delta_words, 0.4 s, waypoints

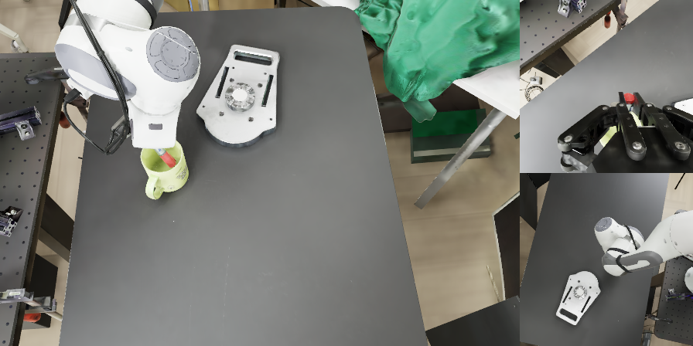R -231 743 477, -38 88 29, 60 0 80, 17. Camera 910, 1 90 44, 100 -1 0

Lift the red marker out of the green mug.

R right 30 up 51 near 2 tipnear 14 cw 14 tipright 14 close 17
